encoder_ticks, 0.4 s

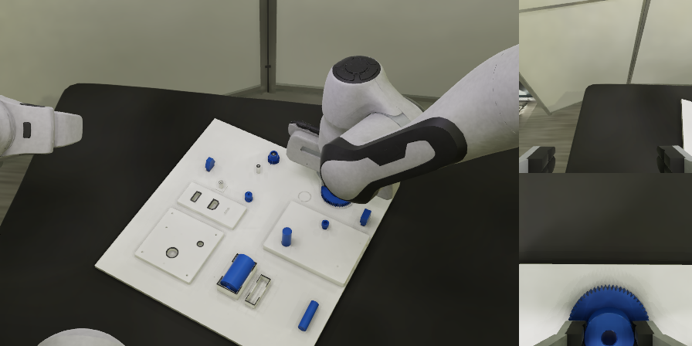R joints -8 46 31 -108 -39 143 115, 572 -17 30, 0 -1 -100, -40 -92 1, 33. L joints 95 36 -58 -125 119 185 -24, 518 482 209, 71 0 -71, 0 -100 0, 76. Camera -125 64 955, 61 5 -79, 9 -100 0
1953,2576,2396,824,1608,3675,3361,33,3127,2454,1391,620,3406,4151,1772,76

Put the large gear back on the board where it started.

1951,2573,2395,818,1606,3680,3365,19,3127,2454,1391,620,3406,4151,1772,78
